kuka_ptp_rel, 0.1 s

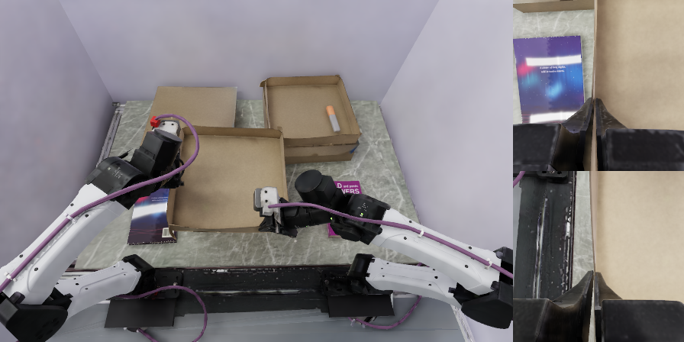R joints 58 56 50 -29 -26 -21, 101 -25 217, 1 85 -52, 100 2 6, 2. L joints -33 62 66 -56 -22 -25, 243 206 232, 68 0 -73, -1 -100 -1, 2. Camera -122 7 858, 51 -3 -86, -2 -100 2

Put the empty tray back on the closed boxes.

R: PTP_REL {A1 -0.75, A2 2.23, A3 1.11, A4 0.54, A5 -0.53, A6 -0.37}
R: GRIP(0.0)
L: PTP_REL {A1 2.25, A2 0.68, A3 0.20, A4 1.19, A5 1.44, A6 1.82}
L: GRIP(0.0)
